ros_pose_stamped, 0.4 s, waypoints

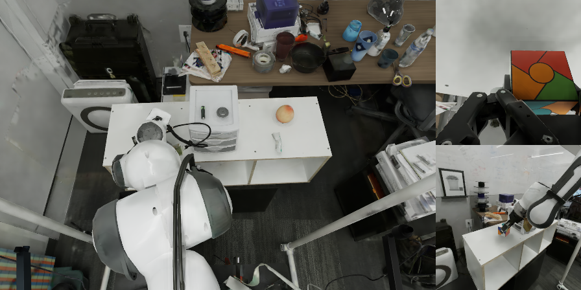R 658 235 372, 48 21 -85, -39 92 0, 59. Camera 128 -20 1315, 46 0 -89, 0 -100 0
pose: {position: {x: 0.6577, y: 0.2347, z: 0.3723}, orientation: {x: -0.190, y: 0.943, z: 0.056, w: 0.266}}
gripper: {position: 0.0587}

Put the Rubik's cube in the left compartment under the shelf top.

pose: {position: {x: 0.5069, y: 0.2307, z: 0.3468}, orientation: {x: -0.209, y: 0.967, z: 0.038, w: 0.144}}
gripper: {position: 0.0187}
